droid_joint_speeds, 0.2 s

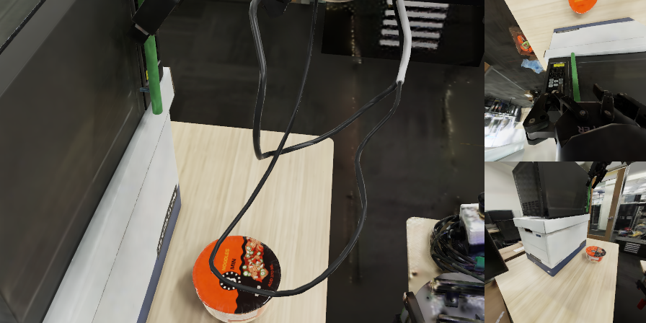R joints 0 -26 -15 -127 -2 137 -7, 542 -159 486, 58 -8 -81, 14 99 0, 75. Camera 349 381 849, 11 -67 -73, -99 -15 0

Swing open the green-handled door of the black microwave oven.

[-0.01, 0.00, 0.00, 0.00, -0.01, 0.00, 0.02, 0.61]
